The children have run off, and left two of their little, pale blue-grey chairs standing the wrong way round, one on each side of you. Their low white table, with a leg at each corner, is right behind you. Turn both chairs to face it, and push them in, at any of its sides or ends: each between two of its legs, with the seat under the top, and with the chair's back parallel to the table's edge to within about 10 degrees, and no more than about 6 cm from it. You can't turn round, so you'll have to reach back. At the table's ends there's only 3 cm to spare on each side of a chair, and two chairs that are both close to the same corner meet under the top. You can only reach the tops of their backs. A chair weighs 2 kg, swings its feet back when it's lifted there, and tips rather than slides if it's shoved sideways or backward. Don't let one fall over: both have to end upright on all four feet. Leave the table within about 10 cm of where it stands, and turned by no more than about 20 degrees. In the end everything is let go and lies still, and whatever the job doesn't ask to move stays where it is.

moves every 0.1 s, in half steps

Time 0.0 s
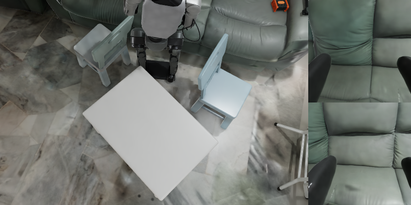C570 R572821572513513598599508486079e560812482 L482804587507518598599510491077e478803493

R508506471494502500500 L490508477494502502500
R513510443490504501500 L480516453488504505500
R518508422488504503500 L473516438487506507500
R520502422488504501500 L475510440487506507500
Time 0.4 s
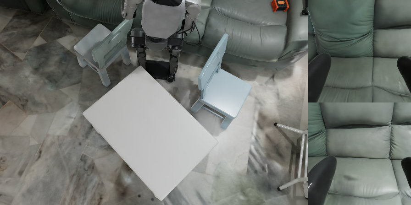C570 R574824562515520597598508483079e560813473 L478809579508526596599512489077e475803486

R520502422488504501500 L475512440487506507500
R520506422488506501500 L473514438487504507500
R520506422488506501500 L471514436487504507500
R522508422488506501500 L469514436485504507500
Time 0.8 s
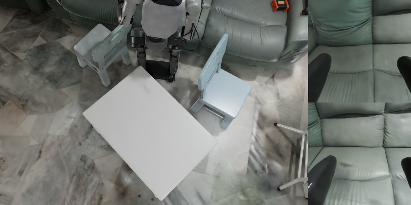C570 R577827547518528594597508479079e559811461 L474813568509536593597516484077e471802476

R520508422486504501500 L469512438485504507500
R522510420486504501500 L469514438485504507500
R521510418486506501500 L469516436485504507500
R521510418486506501500 L467518437483504507500
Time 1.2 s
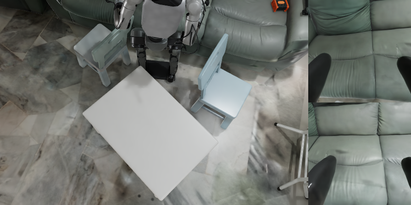C570 R580829533520537591597507475079e558807450 L470817557511546588596518479077e468799467

R520510420486506501500 L467518435483504507500
R520510420484506501500 L465518435483504509500
R522512420484506501500 L465518435483504509500
R521512418484508501500 L467516437485504509500
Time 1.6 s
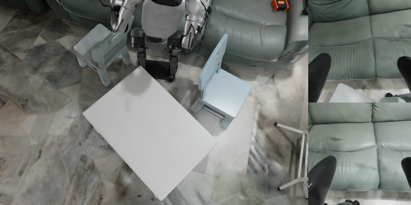C570 R583832518522546586596506472079e555800440 L465822546512556582594519473077e465794459

R521514416484508501500 L467518437483504509500
R521514416484508501500 L467520435483504511500
R521514416482506501500 L465520435481506512500
R521518416482508501500e493444462 L464522433481506514500
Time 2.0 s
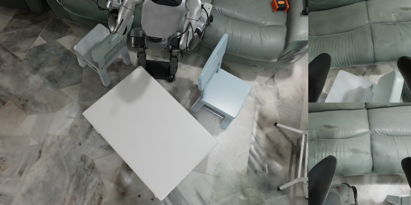C570 R585834504525555580594505467079e552792433 L462826535512565575592520467077e464789452

R521520412480508502500e493444466 L460524433479504514500
R521522412478508502500 L462526431479504514500
R523522410478508500500 L462526431477504514500
R523524408476510500500 L462528429477504516500
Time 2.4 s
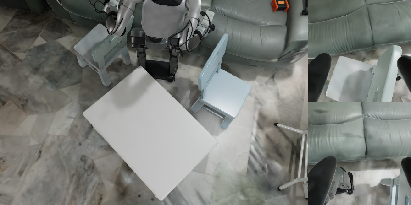C570 R587838490527564572593503463079e550784428 L458831524511575565589521461077e463783448

R522524404476510500500 L462528429475504516500
R520524404474510502500 L462528429475504514500
R520526402472510502500 L464528431475504514500
R520526400472510502500 L466530431475504514500
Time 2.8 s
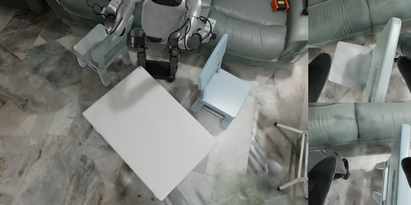C570 R589842476528573563591500459079e549779427 L454837514508583555586522455077e463779445

R520528398470512500500 L470530430473504514500
R520528396468512501500 L470530428473504514500
R517528394466512501500 L472530428473504514500
R517530392464512501500 L472532428471504514500
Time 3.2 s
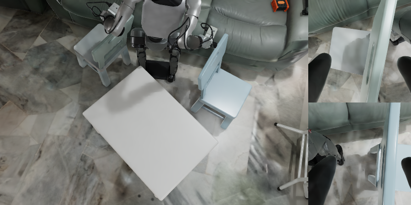C570 R590847463530581550588496453079e548776426 L452842504504590543583521448077e462776444

R517528394464510501500 L472530432473506514500
R515530394462510501500 L472530430471504514500
R512526399462512501500 L474528432471504514500
R510524407464512501500 L477526438473502514500
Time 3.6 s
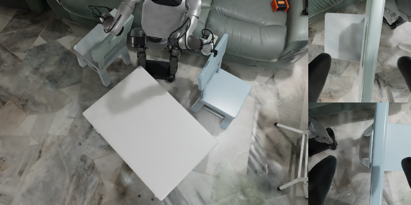C570 R591852452530588537586492450079e549776426 L451847497501595533580519442077e462775444

R510514427472508500500 L478518448479500512500
R509512437476506500500 L478516454481500512500
R509510441476506500500 L480514457483500511500
R508510445478506500500 L480512457483500511500
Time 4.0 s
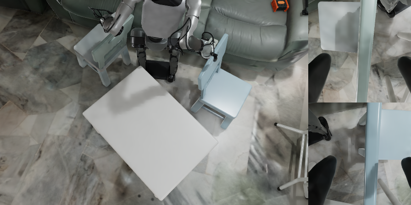C570 R591855444529592525585487448079e550777426 L450851491497597523577517439077e461775444

R508506447480506500500 L481510463487500509500
R508504451482506497500 L481508467487500507500
R508502453482504497500 L481508469489500507500
R508502453482504499500 L483506469489500507500
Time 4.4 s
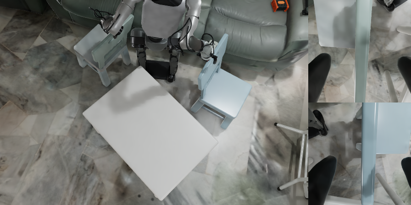C570 R591857441529594520584485448079e551778426 L449853488495598519576516437077e461775444

R506502453482504499500 L483506469489498507500
R509500457484504499500 L484504471489498507500
R507496463486504497500 L482502475491498507500
R509494467488502497500 L484500479493498507500
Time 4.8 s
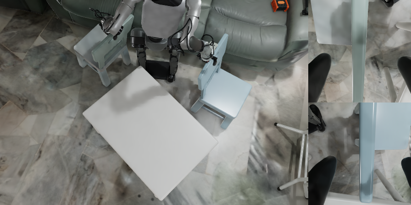C570 R591858439528595516583484447079e551778426 L449854487494598516576515436077e461775444

R510492469490502497500 L485500483494498504500
R508492471492502499500 L485500483494498504500
R508492471492502497500 L487498485496498504500
R508492475492502499500 L487498483496498504500
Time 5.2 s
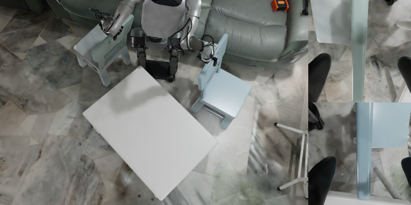C570 R591858437529595514583482447079e551778426 L448854486493599515575515436077e461775444

R507494481 L487498487
R503496488 L489498491
R500498494 L494498495
L496498496
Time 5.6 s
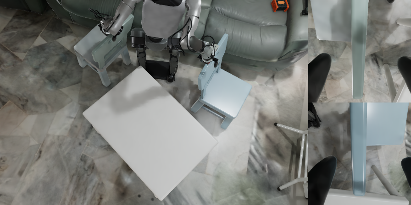C570 R592857435530595511583481447079e552778426 L447854485492599514576515436077e461775444

hold
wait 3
R502526504 L492526503
R505552510 L484552505502500498500
R509566509496498500500 L484566505
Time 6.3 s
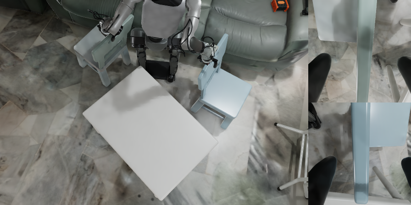C570 R592862436529595512582481447079e553781427 L444859486491598516576517437077e460778447

R508558503 L492562499
R506548500 L496552496500500496500
R504530500 L500534496
R504524502498498500477 L502528498500500496478
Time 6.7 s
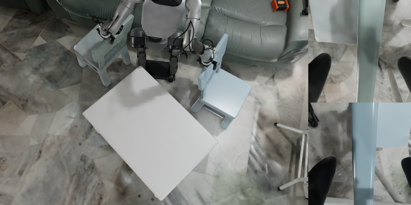C570 R593869436529595510583480447074e556787430 L442866486492598516576516437073e460784451

R506522505500498500477 L504526504500500498478
R507524507500498500486 L504528506500500498487
R504522506 L506524502
R504520506 L506522502
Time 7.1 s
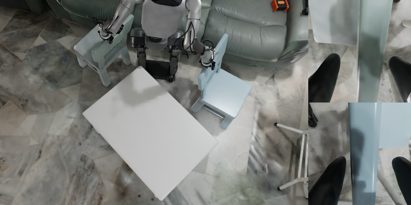C570 R594872437529595510583480447056e557790431 L442869487492598516576516437056e460786454

R504518506 L506522502
R504518506 L504522504
R504516506 L506518502
R502510506500498500460 L506512502498502498460
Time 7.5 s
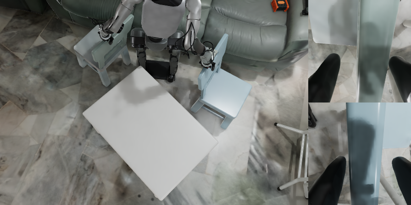C570 R595875437529595509583480447050e558792432 L442873487492598516576516437049e460788456

R502506506500498500460 L508508501500502498460
R501504508502498500460 L508506503500502498460
R510500503500500496473 L502502506502500500476
R510500503500500496473 L504502506500500500476
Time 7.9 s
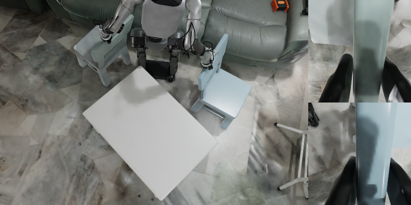C570 R594876437527596510583482448028e558792433 L442873487493599515576515437026e460789456

R510500503500500496473 L504502506500500500476
R510500503 L504502506
R510500503 L505502508
R510500503 L505502508
R510500503 L505502508
R510500503 L505502508
R510500503 L505502508
R510500503 L505502508
R510500503 L505502508
R510500503 L505502508
R510500503 L505502508
R510500503 L505502508
R510500503 L505502508
R510500503 L505502508
R511492507500510498490 L502490506502484498490
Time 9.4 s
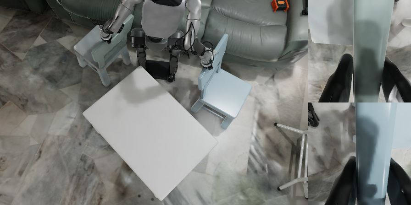C570 R594876437527596510583482448028e558792433 L442873487493599515576515437026e460789456

R513486511500520498490 L498476504500468496490
R513478515502530498490 L492472505500454496490
R507474513502534500490 L479474494498448498490
R509478507500534500490 L471484490498444502490
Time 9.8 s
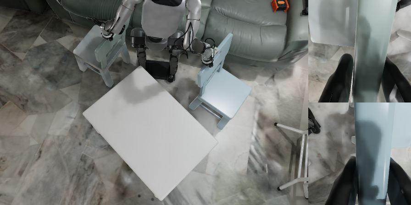C570 R594873441528596508576483438028e557792433 L444870490494599515587513452026e462788454

R512486505498534500490 L467488489496444504490
R516492505498534498490 L467492491496446504490
R516494503496536498490 L467492495496446504490
R512494501496536498490 L472492498498446504490
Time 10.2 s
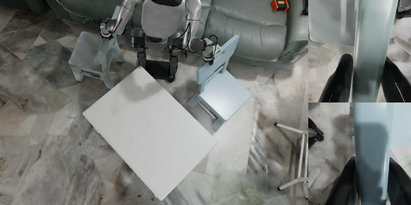C570 R596872445528596504562485423028e557795435 L440870490490599511598511483026e464791455

R512494501494534498490 L474492498496446504490
R514494501494534498490 L474492500498448504490
R516494503494534498490 L476492498496448504490
R516494503496534496490 L476492500496448504490
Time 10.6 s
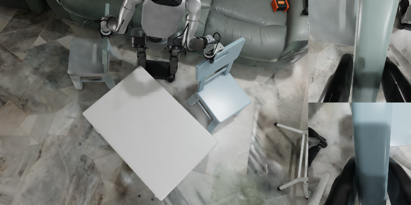C570 R597872449528596498547485413028e557800439 L437870493488599508599511511026e466794458

R514494501496534498490 L478492498496446502490
R514494503494532498490 L476492498496448502490
R516494505494532498490 L478494498496448502490
R514494505494532498490 L480494500496448502490
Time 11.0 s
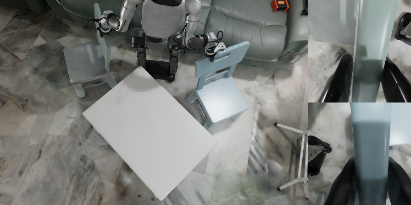C570 R598872452526596493530485406029e558804445 L434870495486599504592511539026e468798464

R514494503494534498490 L482494501496446502490
R512494503494534497490 L482492501496448502490
R512494503494532498490 L484494501496448502490
R512494503496532498490 L486494503496448502490
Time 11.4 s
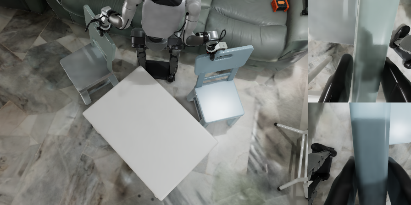C570 R599872455524596488514485402029e558808451 L432870497486599500579511561026e469801470

R514494503496532496490 L484494505496450502490
R514494503496532496490 L486494505496450500490
R510494503496532496490 L485492507496450502490
R508494505496532498490 L488494505496450500490
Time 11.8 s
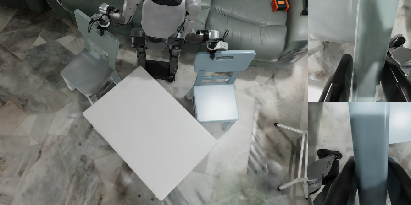C570 R600872458520597483494484401029e559811459 L430870498488599494554512583026e470802480

R510494503494532497490 L490494503498450502490
R508494501494530498490 L490494503498452502490
R510492497496530496490 L486492505498452504490
R510492495496530496490 L487492507498452504490
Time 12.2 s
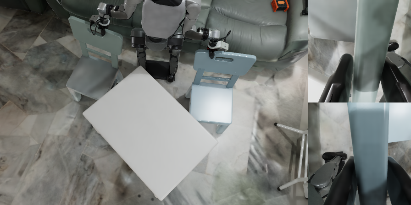C570 R600872460516597480479484404029e560812465 L430870498492599490532513594026e471802486

R509494493496532496490 L487492507498452504490
R507494489494532497490 L484490503498452506490
R505494486496532496490 L488490501498452506490
R507492481494526497490e502500504 L488490499498460506490
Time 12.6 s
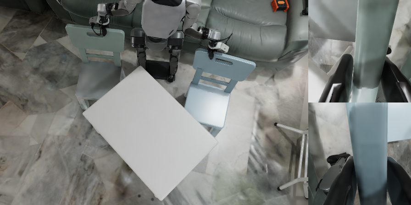C570 R600872459512597477460483410030e561813469 L431871497496599486501514599026e471801492

R505492482496520496490e502500496 L486490499498470506490
R503494484496516496490 L484490499498476506490
R503494486496514496490 L482488499499478508490
R503494488496512496490 L482488501501484508490
